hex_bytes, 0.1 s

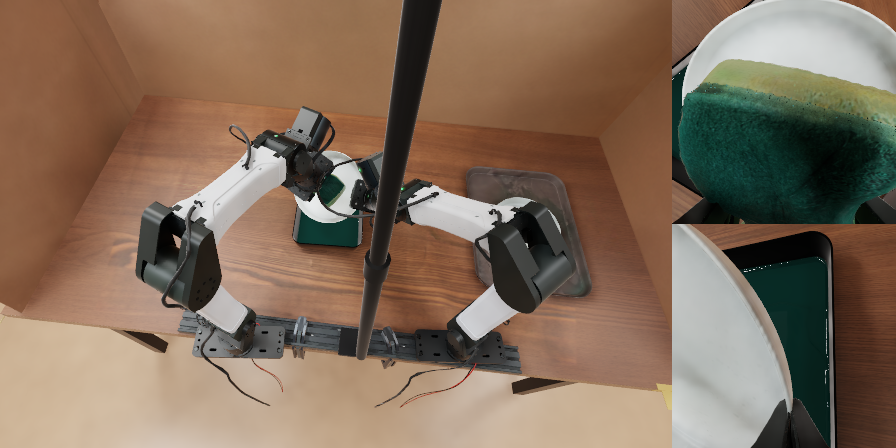R 85 736 525, -22 76 61, 95 31 -5, 2. L -28 669 519, 21 88 43, 59 -47 66, 48. Camera 870, 2 86 52, 100 -2 0

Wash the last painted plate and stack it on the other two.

800800800800800800FFF8017F4807800800800886
